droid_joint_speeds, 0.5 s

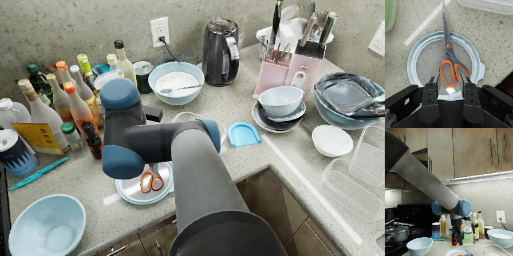R joints -196 -72 104 -129 -93 24, 601 -45 119, 9 -8 -99, -64 -77 0, 31. Camera 143 2 766, 60 -26 -76, -39 -92 0

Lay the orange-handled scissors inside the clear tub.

[-0.05, 0.31, -0.10, -0.21, 0.02, -0.17, 0.64]
